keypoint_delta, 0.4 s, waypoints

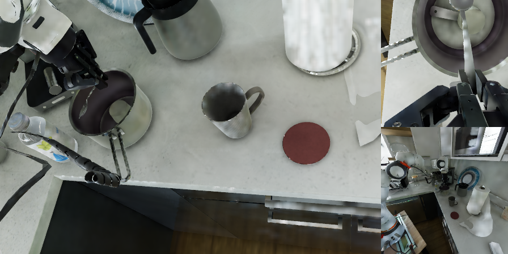R -388 519 422, 7 100 -1, -8 2 100, 13. Camera 701, -32 83 45, 94 35 0

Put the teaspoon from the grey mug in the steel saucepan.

R501574497498501516500500490
